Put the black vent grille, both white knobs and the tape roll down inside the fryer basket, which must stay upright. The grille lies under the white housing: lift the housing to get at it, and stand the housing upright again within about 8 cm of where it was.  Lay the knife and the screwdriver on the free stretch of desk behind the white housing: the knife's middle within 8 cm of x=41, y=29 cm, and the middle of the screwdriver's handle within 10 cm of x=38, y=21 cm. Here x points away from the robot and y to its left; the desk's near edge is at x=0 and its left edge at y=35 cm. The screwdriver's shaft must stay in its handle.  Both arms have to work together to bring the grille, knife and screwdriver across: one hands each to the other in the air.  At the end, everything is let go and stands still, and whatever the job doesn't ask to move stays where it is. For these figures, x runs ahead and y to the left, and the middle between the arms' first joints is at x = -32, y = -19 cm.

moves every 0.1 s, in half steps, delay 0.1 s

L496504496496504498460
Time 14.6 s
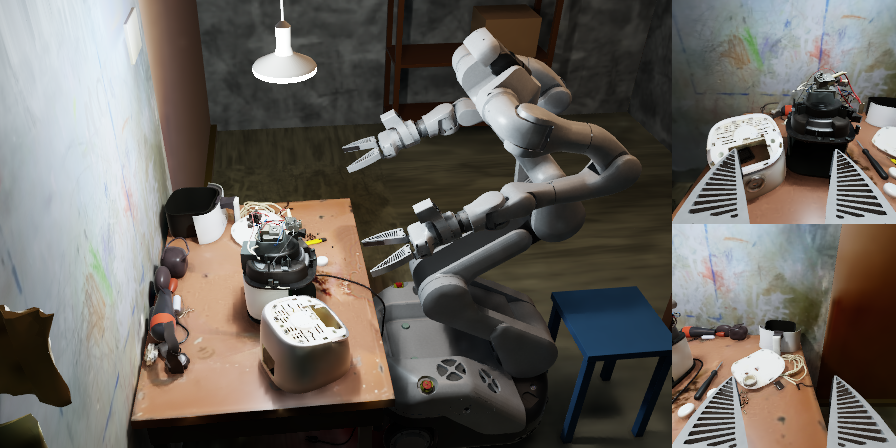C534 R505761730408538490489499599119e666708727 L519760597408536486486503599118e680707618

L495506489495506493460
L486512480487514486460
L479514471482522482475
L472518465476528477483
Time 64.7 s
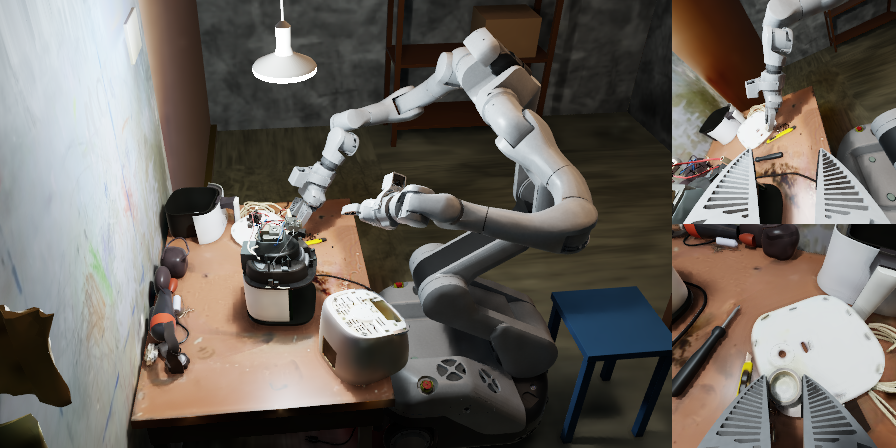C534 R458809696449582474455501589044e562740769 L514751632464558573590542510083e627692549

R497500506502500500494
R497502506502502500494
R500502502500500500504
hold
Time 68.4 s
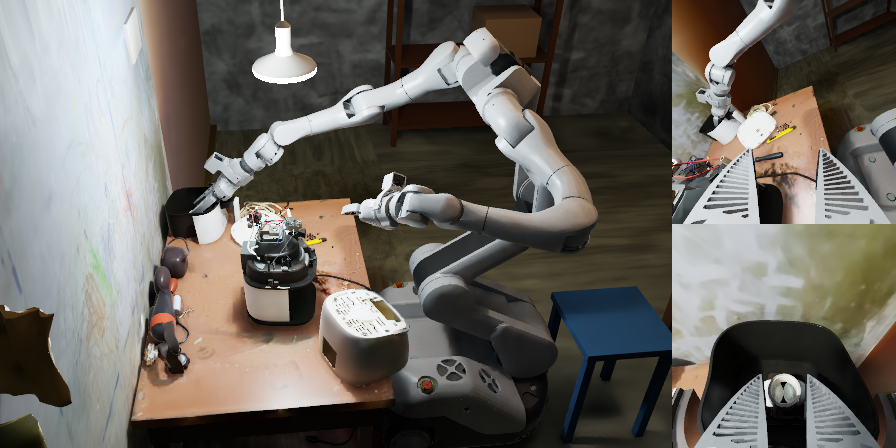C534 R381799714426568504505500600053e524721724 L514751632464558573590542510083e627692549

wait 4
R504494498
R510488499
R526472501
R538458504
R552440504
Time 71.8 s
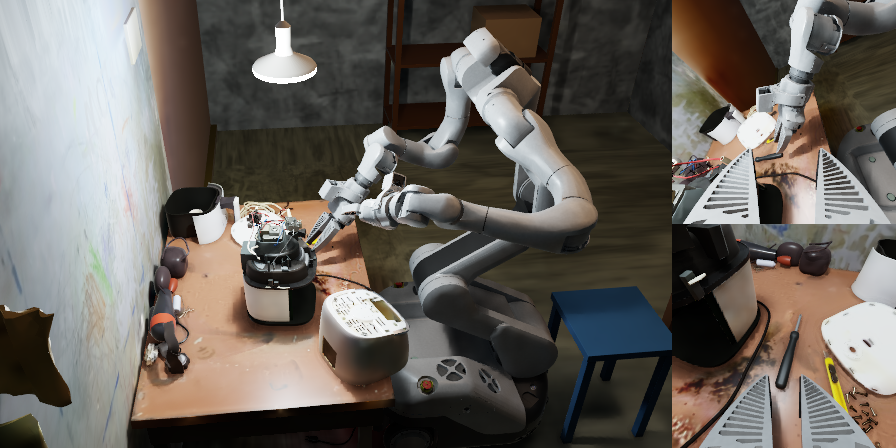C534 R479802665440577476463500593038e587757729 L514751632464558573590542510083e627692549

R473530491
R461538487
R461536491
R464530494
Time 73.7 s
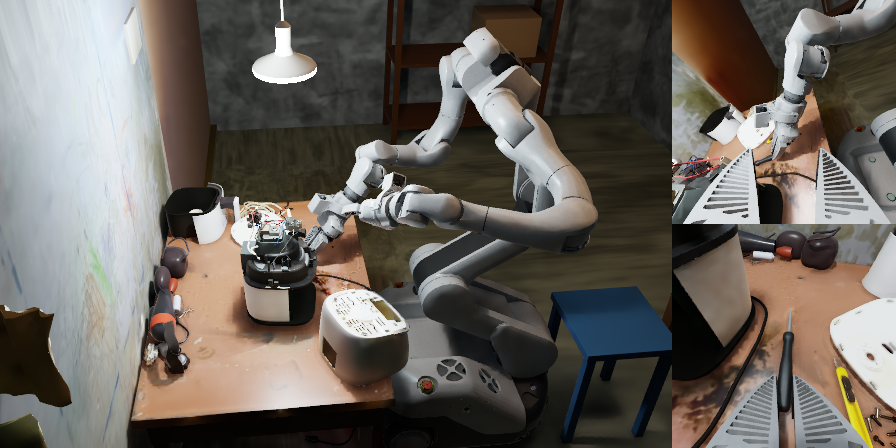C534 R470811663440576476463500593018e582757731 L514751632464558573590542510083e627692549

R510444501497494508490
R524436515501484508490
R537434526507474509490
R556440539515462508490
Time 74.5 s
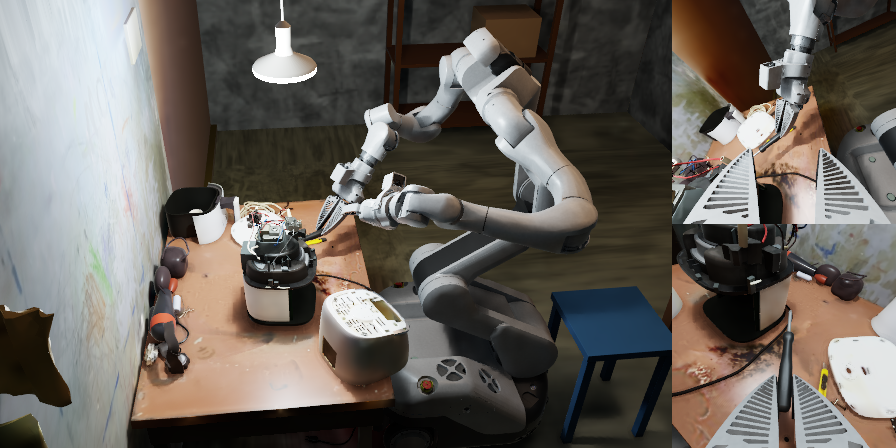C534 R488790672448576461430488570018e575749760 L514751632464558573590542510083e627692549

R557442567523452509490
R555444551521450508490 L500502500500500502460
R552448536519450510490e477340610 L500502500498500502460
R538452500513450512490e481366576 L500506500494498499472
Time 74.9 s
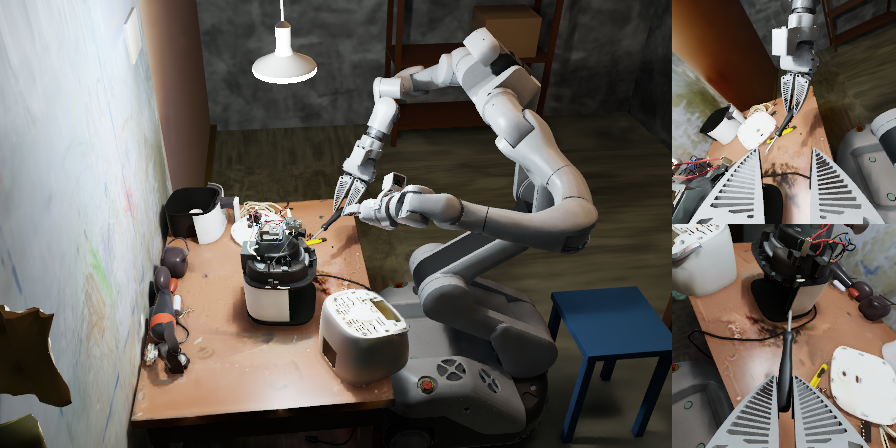C534 R502779681460580455411477539018e566726785 L514751632464558573590543510053e627692549

R525458475509448513490 L498508500492496499500
R513460439501446512490 L500512502490494499500
R504460416497446512490e464512480 L500512502488494499500
R499458403495448511490e454536464 L502512500488494499500
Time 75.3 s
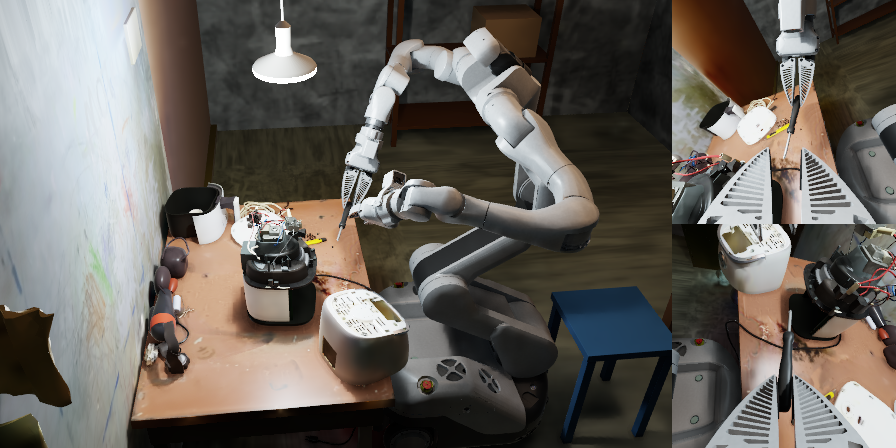C534 R507773675472580446405469503018e562710793 L514752632462562568590543510038e627691549

R502456398492446513490 L502512500488496499500
R503458406492450513490 L502512502490496499500
R499460417493456511490 L500510500490496499500
R501470440495470507490 L500508500492496499500
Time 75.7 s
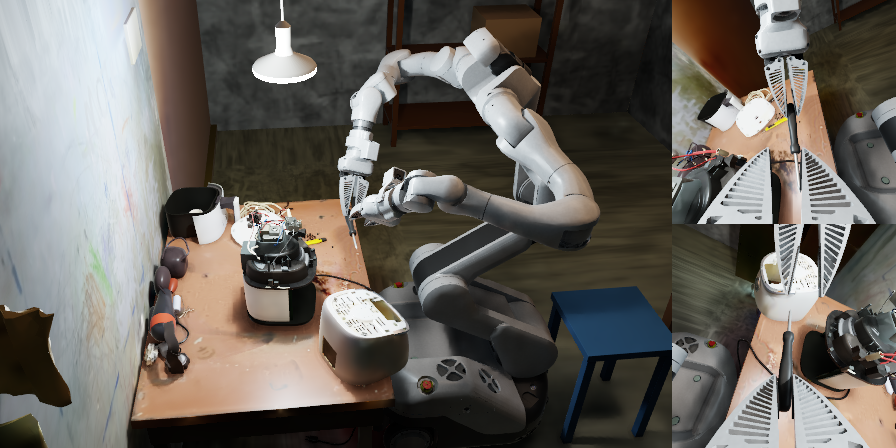C534 R508768658487576437412462472018e553716786 L514754632461568563590542510038e627689549

R501478460497480506490 L498506500
R502488480498490504490
R501492490
R502496496
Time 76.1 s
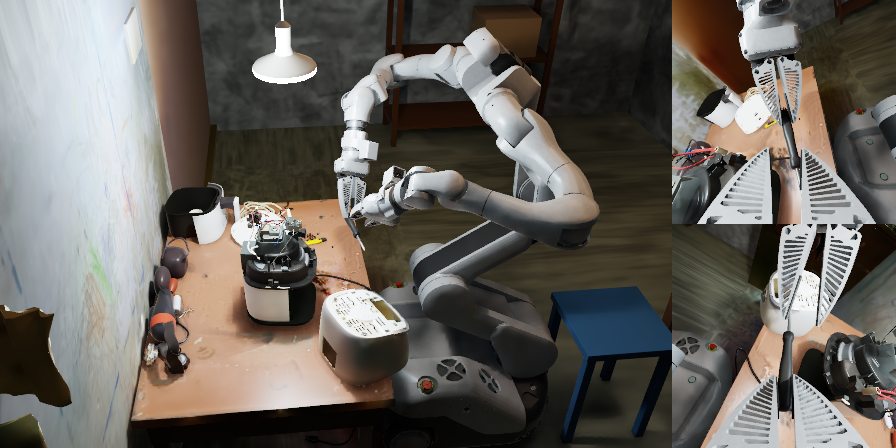C534 R508765651492575434417459463018e548718782 L514755633461569561590542510038e627689549

R502498498
hold
R502498498
hold
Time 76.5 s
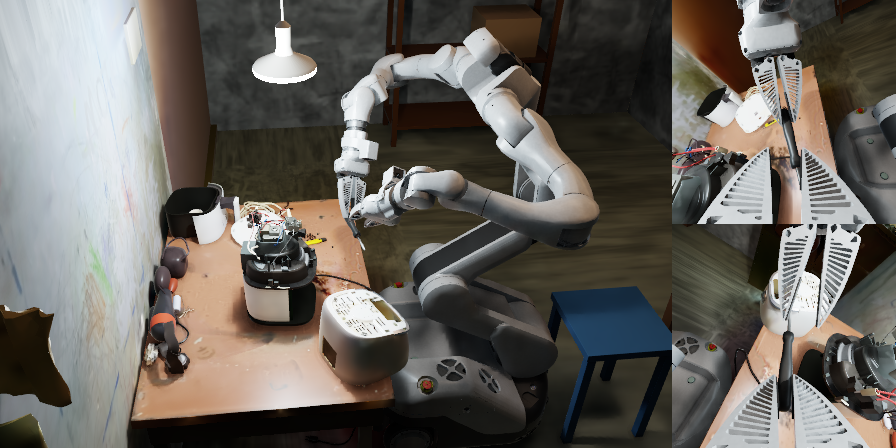C534 R508765651492575434417459463018e548717782 L514755632460569560590543510038e627689549

hold
L504504502502494500500
L505508507504488500500
L509518513508478501500
L510524519510472503500
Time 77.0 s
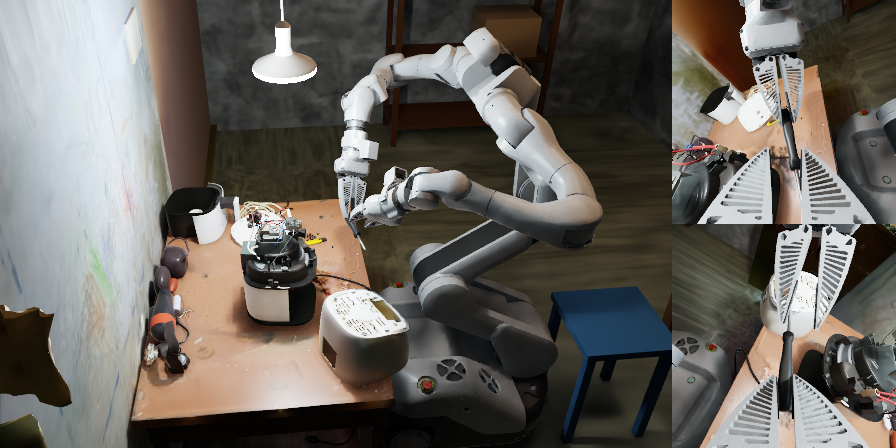C534 R508764651493575434417459463018e548717782 L514756633456568559589543516038e630690549

L503530525508478501500
L493532525504486498500
L484528520
L480520520
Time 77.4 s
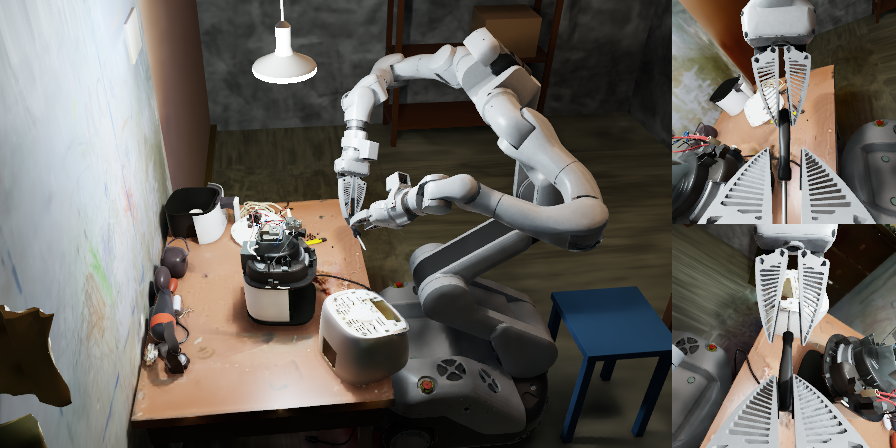C534 R508764651493575434417459463018e548717782 L514762638448565555586542530038e633693551

L482512512
L489506507
L496502502502500500461
L498500500502500500461
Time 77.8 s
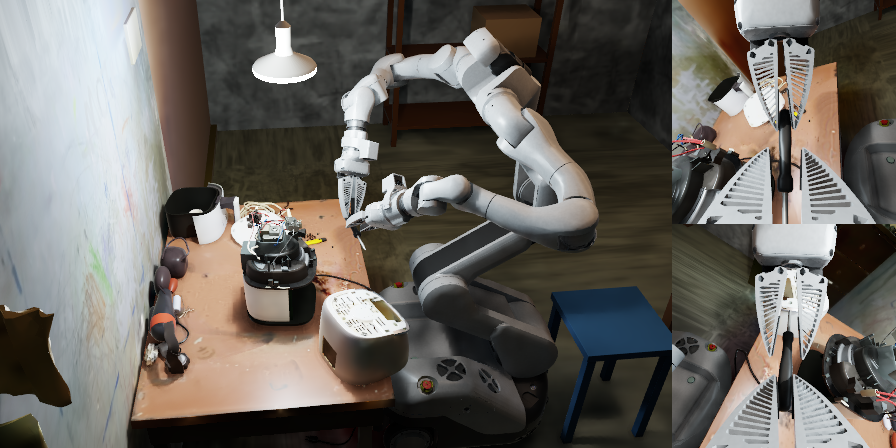C534 R508764651493575434417459463018e548717782 L511765640448565555585543529028e627693549

L500498502502500500482
L500498502502500500483
L500498502502500500483
hold
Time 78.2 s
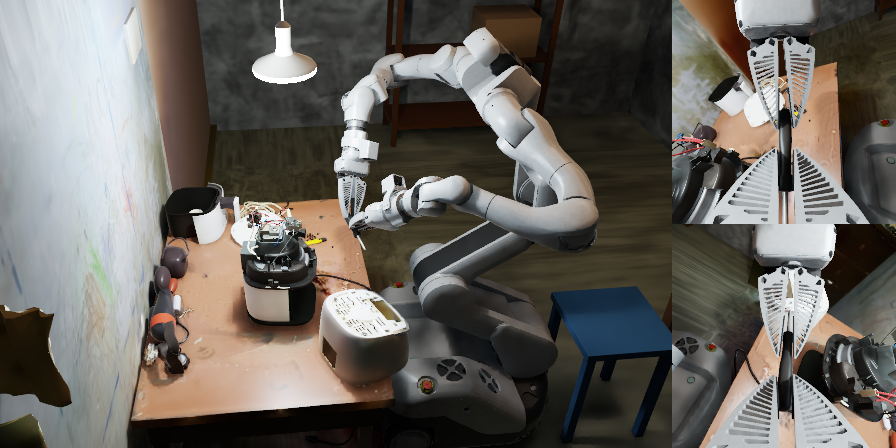C534 R508764651492575434417458463018e548717782 L511765640448565555585543530018e627693549

hold
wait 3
R502500500500500498518
R502500500500500498518
R502500500500500500517
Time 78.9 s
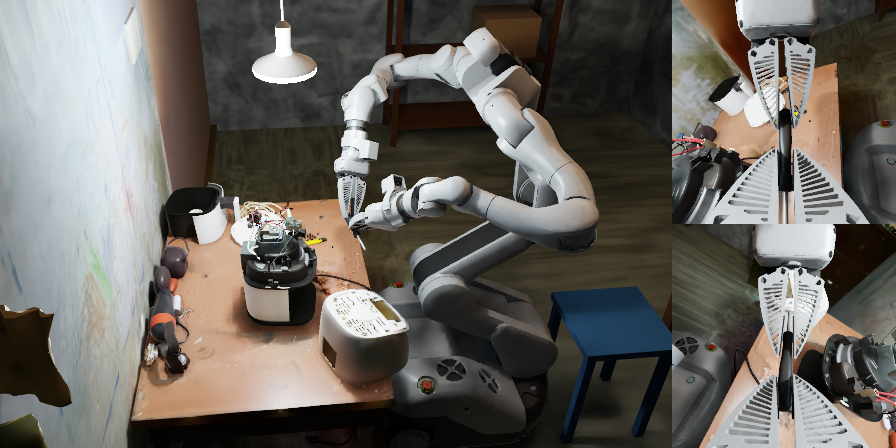C534 R508764651493575434417459463025e548717782 L511765640448565555585543530018e627693549

hold
hold
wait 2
R499494506
R501488510
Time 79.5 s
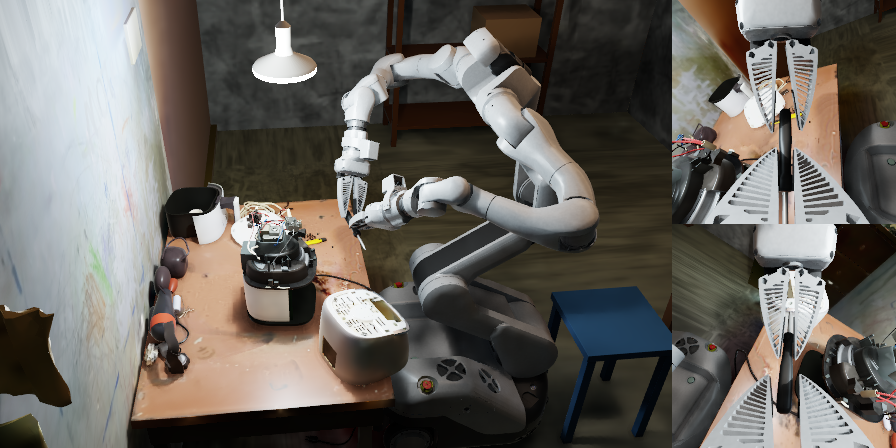C534 R508764651492575434417458463034e548717783 L511765641448565556585543530018e628693549

R503476523 L501500488
R506466531 L501500478
R505472541500504498500 L500496452502500498490
R503480545500510496500 L496490429
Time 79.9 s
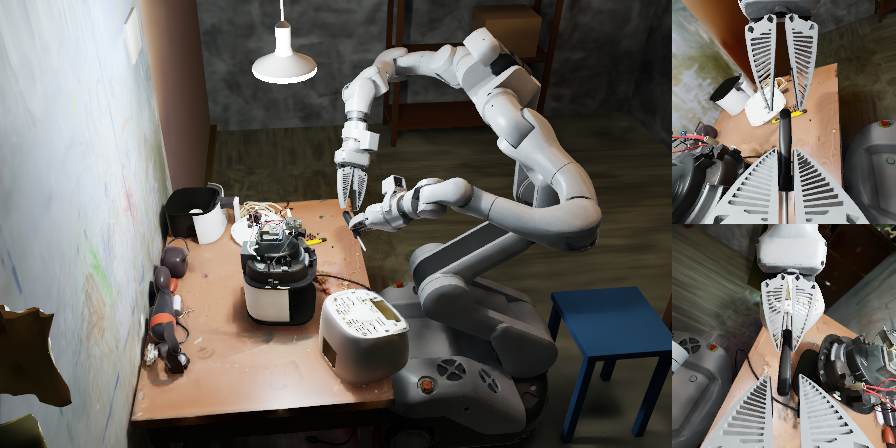C534 R508758656492574434417458464034e550713786 L511764637448565556585542530017e630693550

R497504542499520494495 L489484402506500497490
R493524540497528492495e553490530 L487480388509500495490
R493542540495536489500e558500525 L480472377513498493490
R504560539496538485500 L478468377513498493490
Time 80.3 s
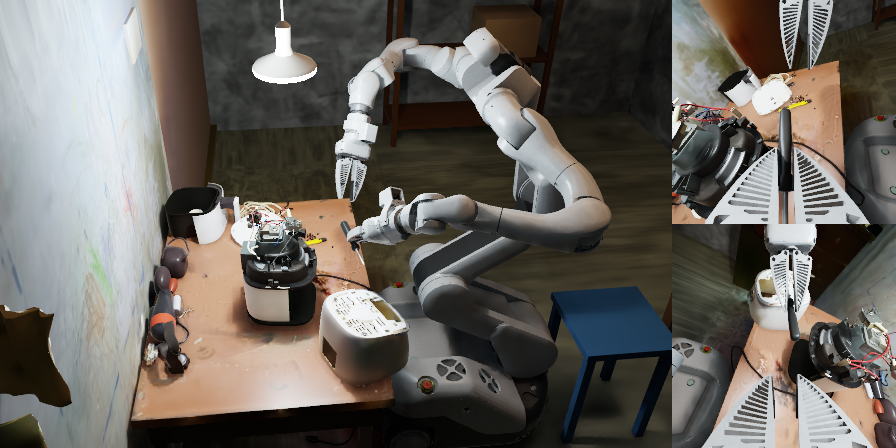C534 R505757663483572433411459479029e558707793 L509761618451564559587537532017e635694551

R506564539496538483500 L474468374511498495490
R498558538496538485500 L474466376511500495490
R496556538497538488500e545520507 L474466378511500495490
R498554536497536488500e546540499 L472466376510500497490
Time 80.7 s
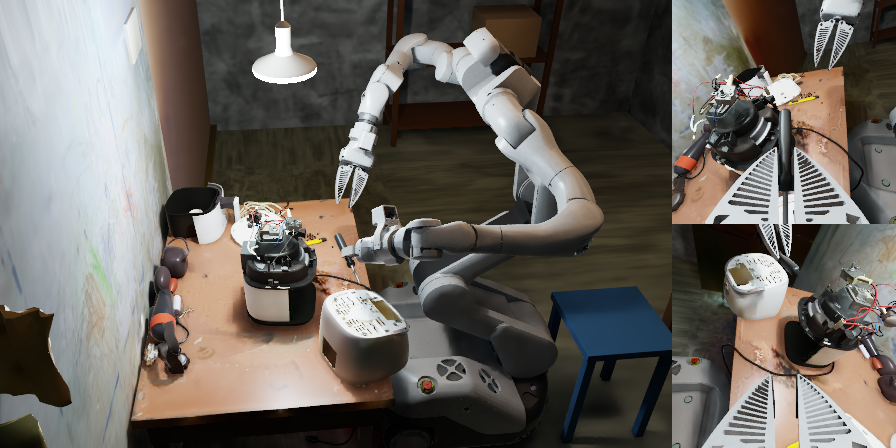C534 R503765670471571436406466506029e567706796 L506755593453560564588529537017e629692550

R510564531494536483500 L463478387509494495490e427452484
R506560531492538485500 L452486394507490495490e419446487
R500556532493540487500e561578477 L439522418503482490490
R502556532494538485500e565596463 L419536432501474490490
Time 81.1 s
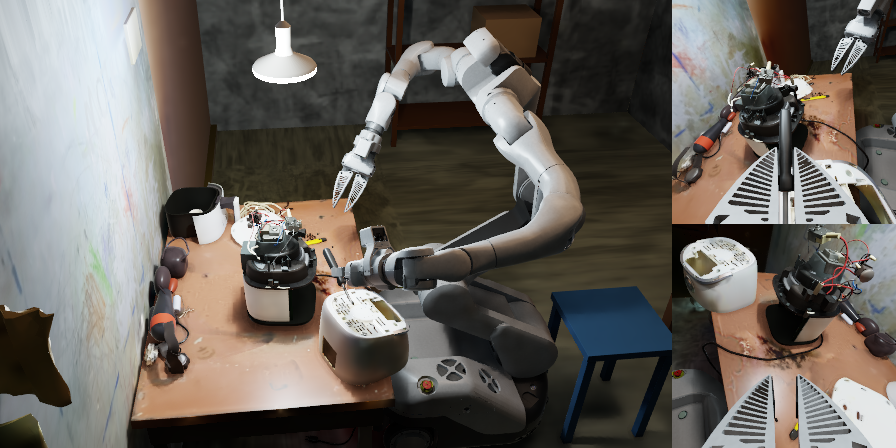C534 R500775677459571442409474532029e575714795 L498754572452558566587521544017e615686547

R503552527492538485500 L405548449499468488490
R497550528491538487500 L397556454497464488490
R497538522493530489500 L415542466497472492490e450498500
R500528516495522491500 L424506475496480498490
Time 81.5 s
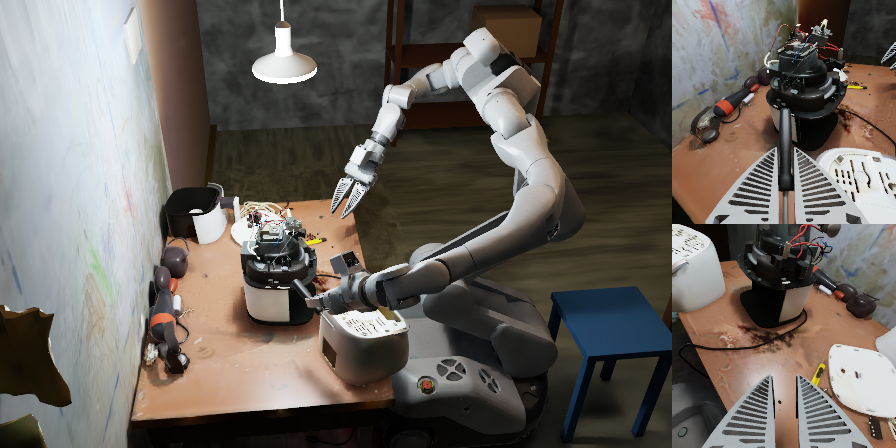C534 R499784683451572451419483556029e586729788 L483769562445563555577511563017e602682547

R496524514497520494500e519516488 L424496481498482500490
R496526516495522493500e517512492 L430510478498482498490e486556496
R492532521495528493500 L408524473500474496490e474580501
R493540525493536491500 L396548474505464493490
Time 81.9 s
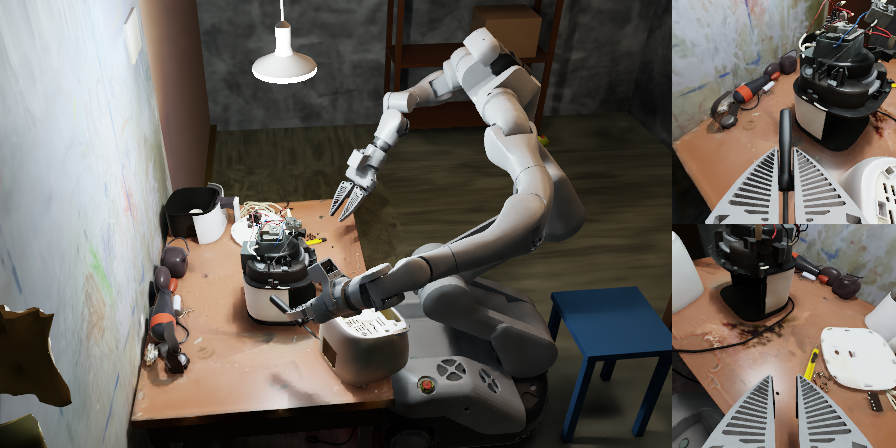C534 R497789687447573457428487568029e590734784 L471775557441566546567509573017e596688547

R497546526491538487500 L385554469503460490490
R497548526491538487500e539536456 L383550466501462490490
R497544524493534489500e532528463 L389550471503464490490
R496536520493530491500 L394550474503468492490
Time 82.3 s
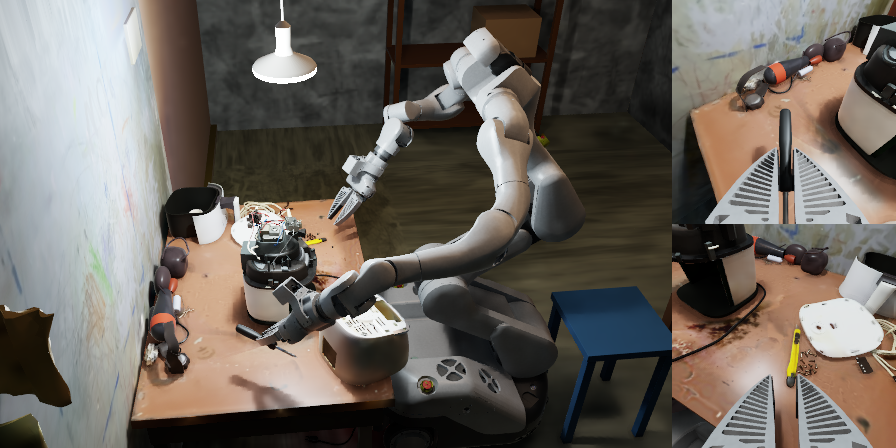C534 R495797693442575469448495585029e598742776 L452790550437572531546503589017e583701550

R499526510493522493500 L413556484501476494490
R502518504494514495500 L428558494500482496490
R504510498496506498500 L452558500500492500490
R504506496 L465552508
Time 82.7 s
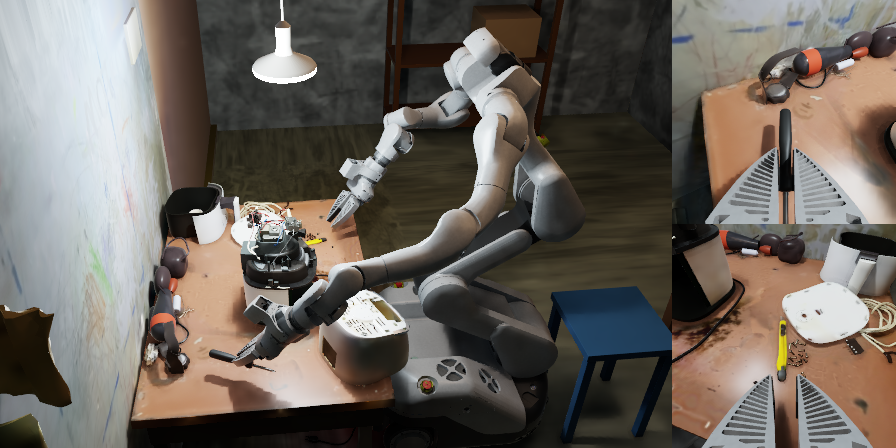C534 R494801696440576474460499591029e602745771 L438803547437575521531500595017e566707558

R504504496e505506489 L479540506
R502504498e503508488 L485530506
L492516503
L496506504
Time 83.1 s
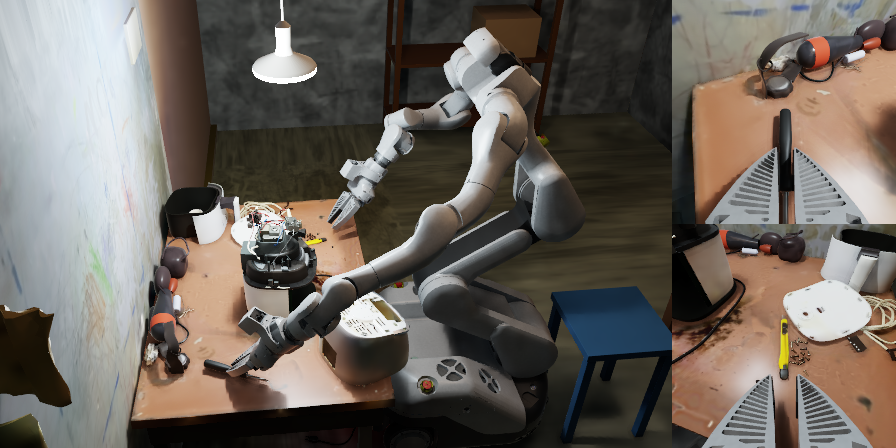C534 R494802696441576474460500592029e603746770 L434811547436574521531500595017e557708564

L498502502500500500514
L500502500498500498512
L500500500498502500511
hold
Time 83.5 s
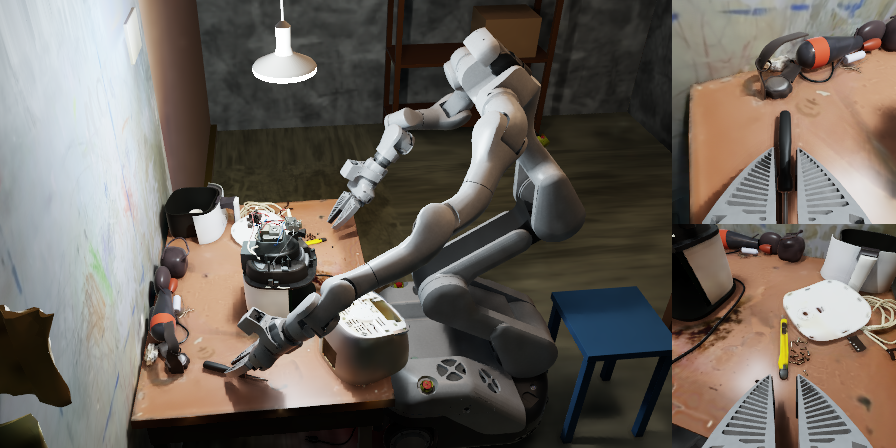C534 R494802696441576474460500592029e603746770 L434812548436574521531500595026e556708564

hold
hold
L506486499
L508470497
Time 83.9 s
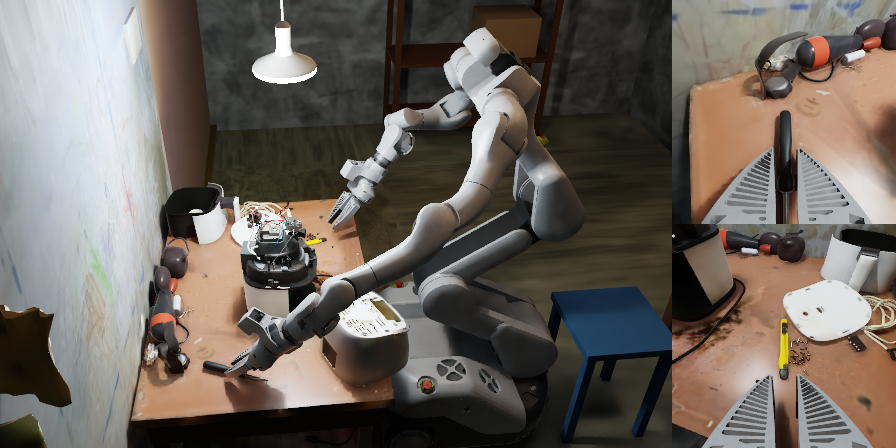C534 R494802696441576474460500592029e603746770 L434811548436574521532501595027e557708564

L517446490
L523428489
L523440489
L521462490
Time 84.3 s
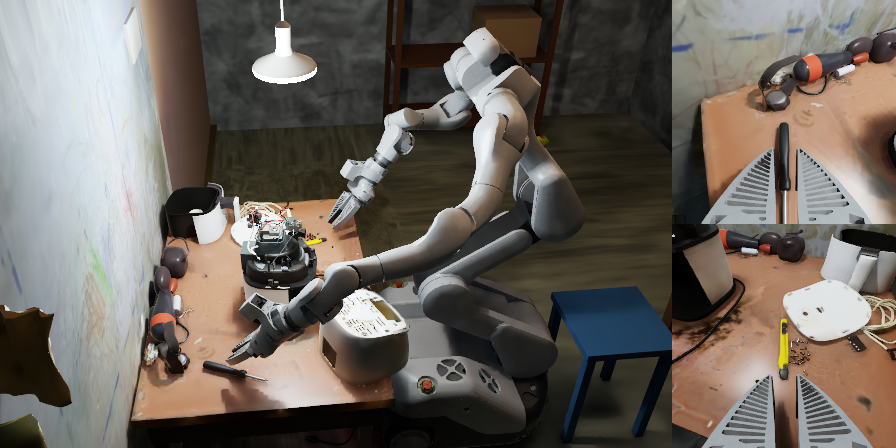C534 R494802696441576474460500592029e603746770 L436799548436574521532501595027e565707558

L513484493e515504494
L505494494e506508501
L506508505
L504506504
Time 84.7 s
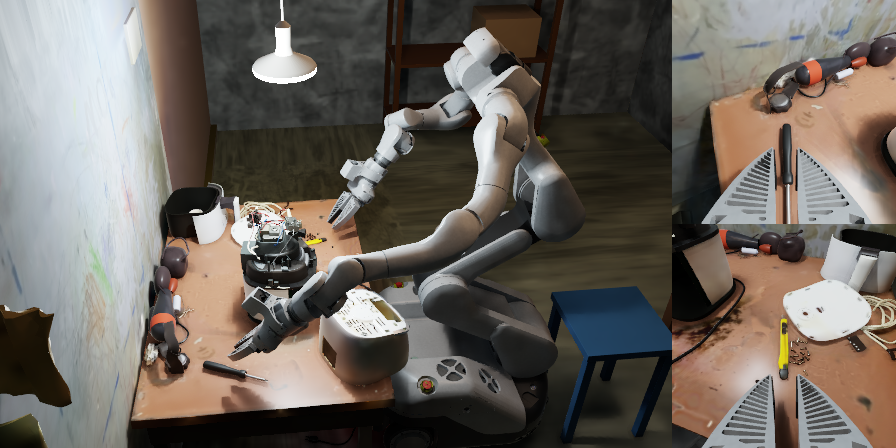C534 R494802696441576474460500592029e603746770 L437795546436574521532501595027e569706556

L502504502
hold
hold
hold
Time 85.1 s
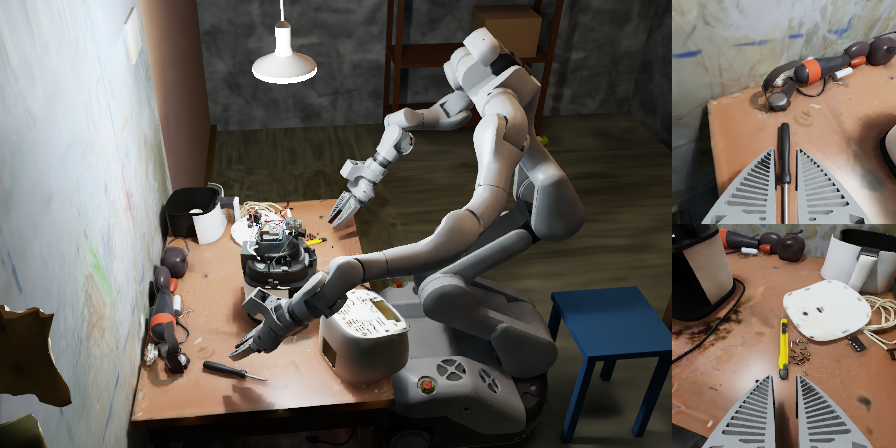C534 R494802696441576474460500592029e603746770 L438796546436574521532501595027e569707556

hold
R494506497
R489514495
R477526487
R466534482
R462532483
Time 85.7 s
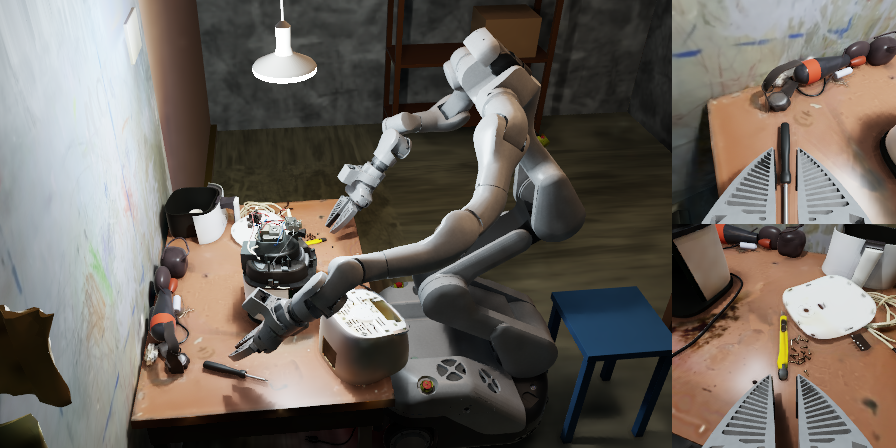C534 R492807695441577474460500592029e601747769 L438796546436574521532501595027e569707556

R464526484
R475514487
R483506490
R491502493e495506487
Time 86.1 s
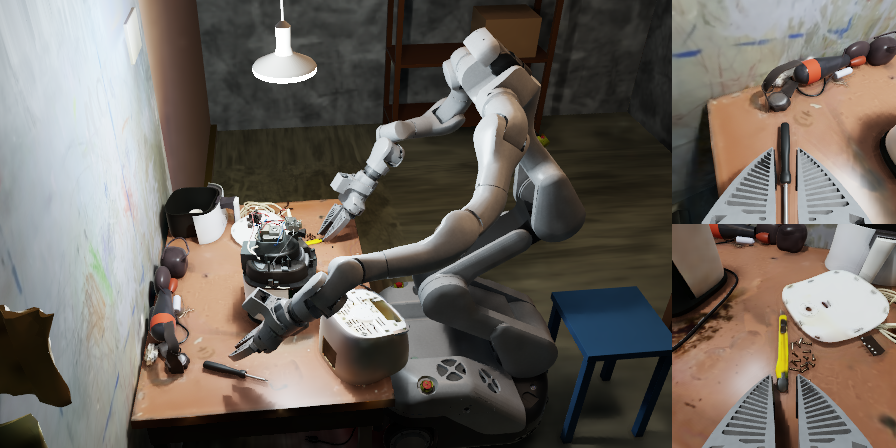C534 R487812693441577474460500592029e598748766 L438796546436574521532501595027e569707556

R494500495e499506490
R500500496500500500471
R502502498500500500471
R500500500500500500486
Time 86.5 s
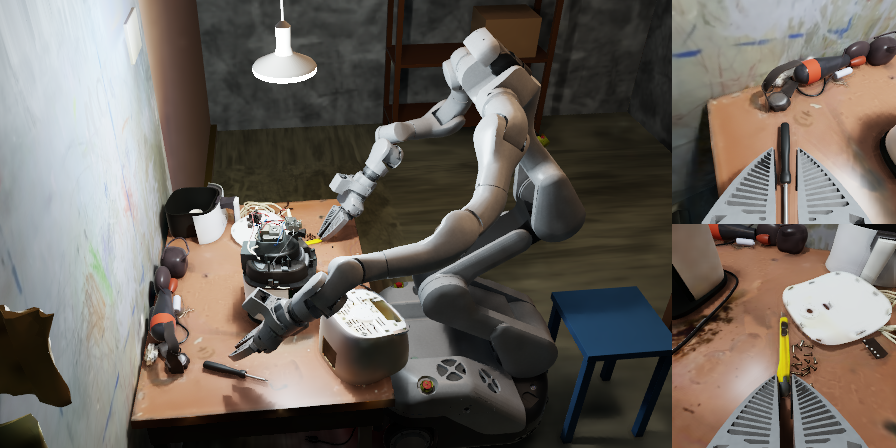C534 R486812693441576474460500592015e598749765 L438796546436574521532501595027e569707556

R500500498500500500486
R500500498500500500486
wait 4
R500492498 L511492505500502500509
R500486498 L521484510498506502509
R500466498497498506490 L548468522496514504505
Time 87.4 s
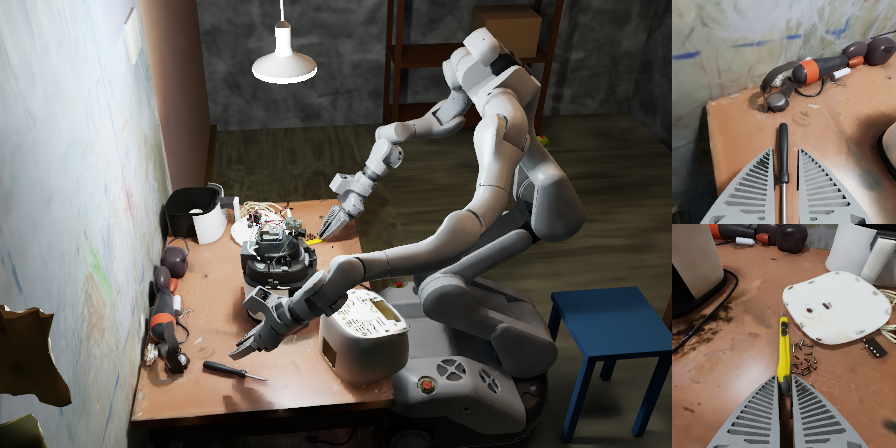C534 R487812692441577474460500592015e598749765 L439794548436574521533501594032e571707555

R496450500497498510490 L571458532495520506500
R509444495499492510490 L594450543491526505500
R517442490501484512490 L609448553489532505500
R526456485503480510490 L597460547492528503500
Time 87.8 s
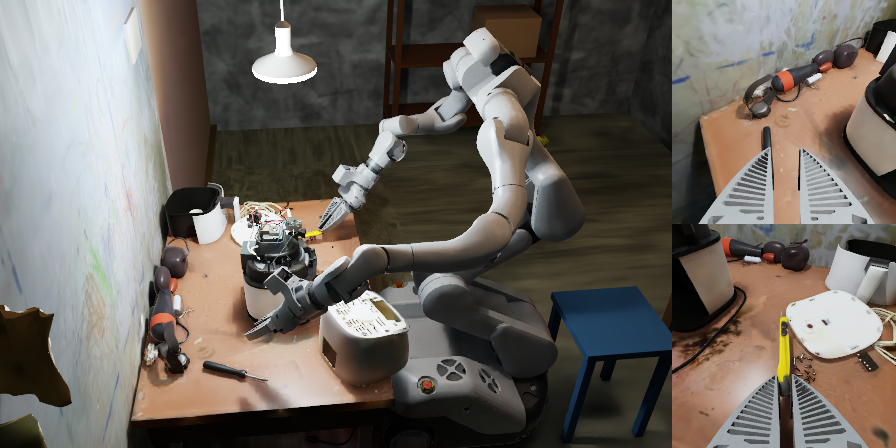C534 R487802691438572470456499590015e599747768 L451782554435571528546507589034e586703550

R524468487505480509490 L582480538494522501500
R519474488505482507490 L567484534494518501500e557488496
R517476490505482507490 L561484533494516499500e550500500
R528468481507472511490 L581476548496522502500
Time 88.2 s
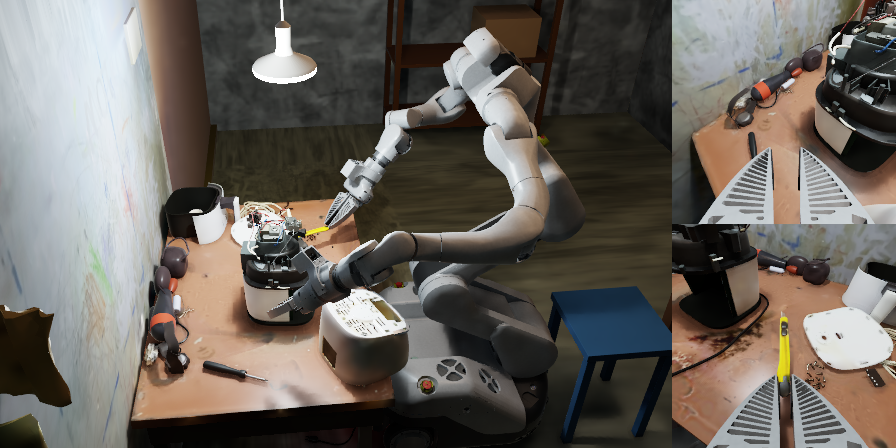C534 R492796687439570463444495583015e599741776 L464772561436570533557514581034e601696547

R539458472509464513490 L602458556494530503500
R548454469509458513490 L619464566492534503500
R546454469508458515490 L621468568492534501500e591512513
R542458465510458515490e471442545 L617462568494532503500
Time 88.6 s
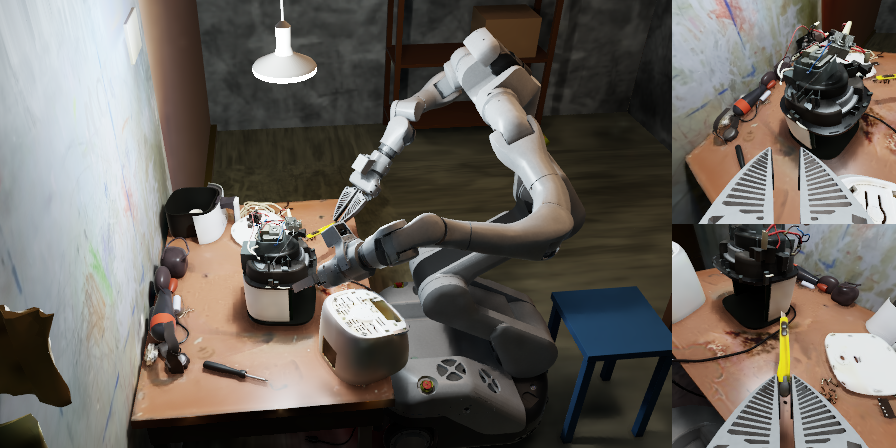C534 R500788681444567452426486566015e595732787 L481759570440569541571522567034e617695548

R539458458511458513490e462456530 L609448565493532505500
R520452452510458515490 L600458572493532505500
R506450450510458517490 L590466579493532507500e563480513
R496448445510458517490 L569486597491532509500e545468509
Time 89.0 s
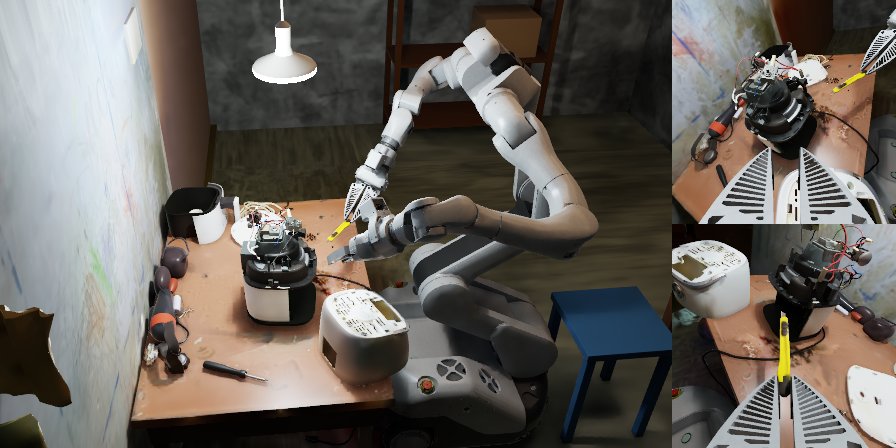C534 R508781671455566440412476540015e587723792 L501748583446569549582530549034e631697551

R488444444510458517490e424510481 L559512614491534507500
R478438443508460519490e421514473 L544526626493534507500
R483440438506460517490 L529530628493532509500
R482444446506464517490 L524528620493530509500e479470490
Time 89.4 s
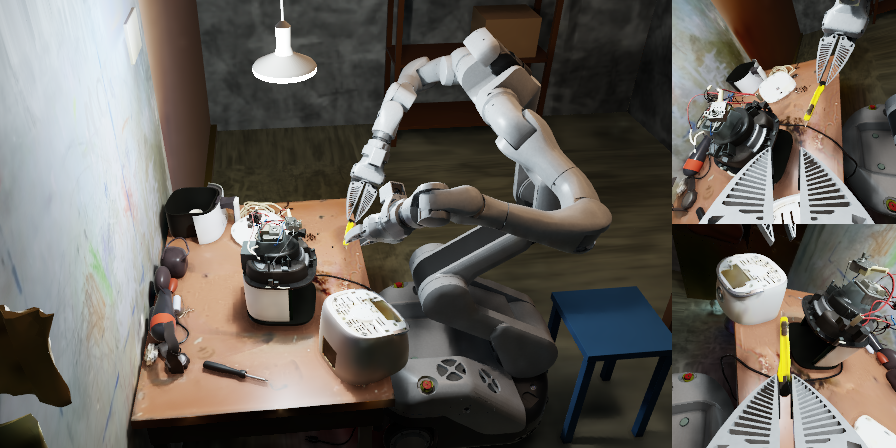C534 R510773660469567433406467511015e572723790 L511750605454569556589537528034e636693552

R477444451506468517490 L522522607493528507500e471462487
R484456464503478512490 L521522577494520503500
R483464474501486510490 L512514552496514502500
R491482487499492506490 L505506525500506502500
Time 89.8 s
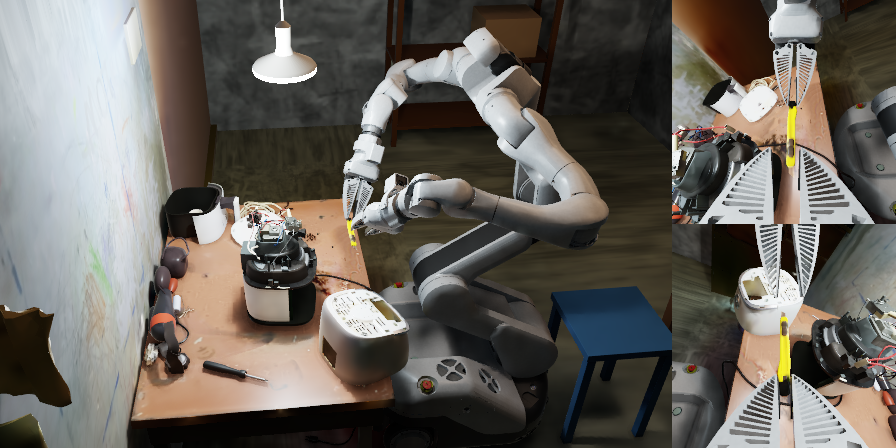C534 R509766652477568430409460491015e560723785 L515754622460570559590542512034e632689550

R495488493 L501500510
R496496500 L502498504
R496496502 L502498504
R496496502
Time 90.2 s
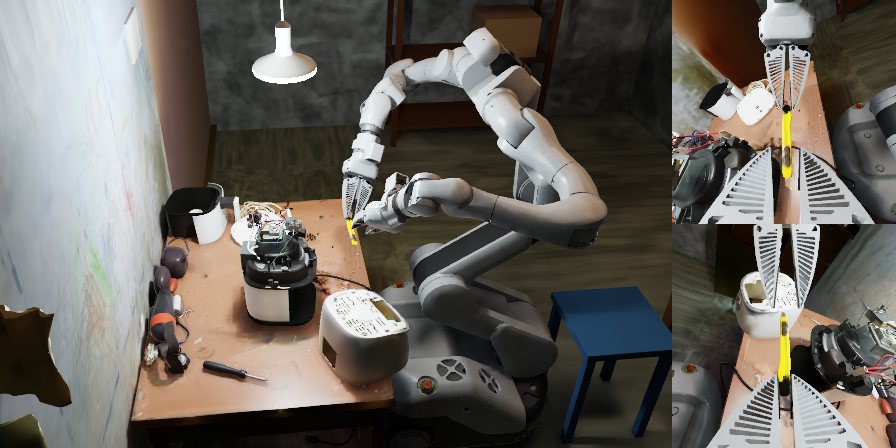C534 R508765651478567429410458489015e559723785 L515755624460570560590542511034e632689550

R496496500
R498498500
hold
hold
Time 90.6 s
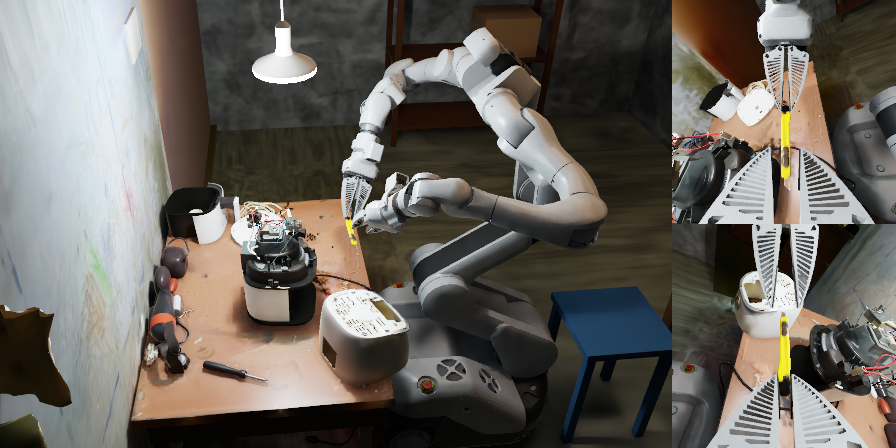C534 R508764651477567429410458489015e559723785 L515755624460569560590542511034e631689550

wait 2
L495508506
L493514509
L484524516
L477534524
L477534522
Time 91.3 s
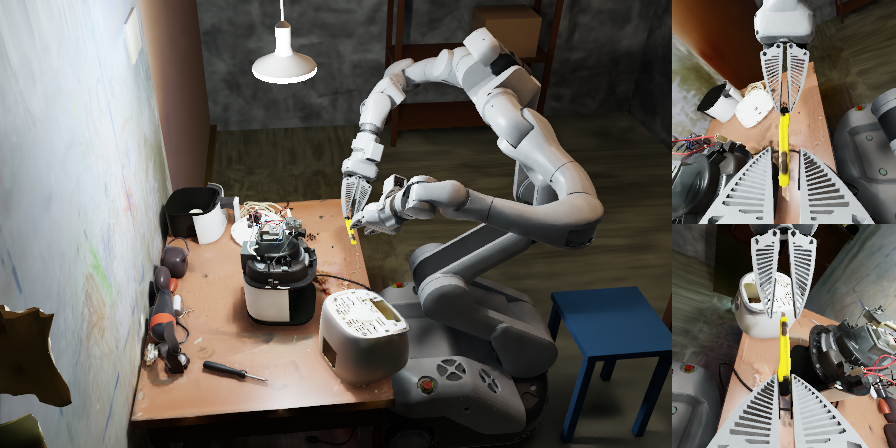C534 R508764651477567429410458489015e559723785 L513759628460569561590542511034e628688549

L478530518
L483520508
L490510503e490510499
L494504499498498502465e500512500
